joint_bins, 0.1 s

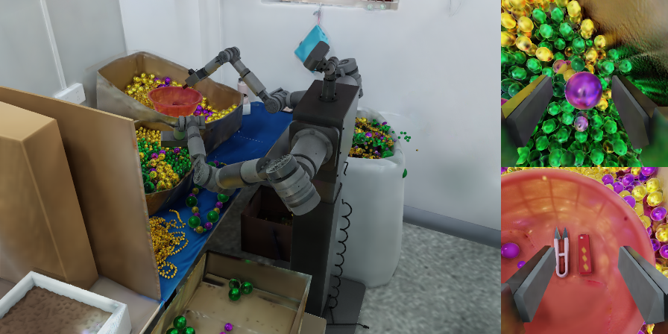R joints 160 -82 -81 -57 -2 78 -5, 812 -445 271, 75 -12 -65, -15 -99 0, 44. L joints -144 -109 148 -51 -30 57 1, 687 -85 135, 42 -49 -77, -83 -55 -11, 42. Camera -299 1453 1258, 31 -76 -56, -93 -38 0

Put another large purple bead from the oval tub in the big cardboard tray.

128 128 128 128 128 128 128 138 129 128 128 129 128 127 128 130
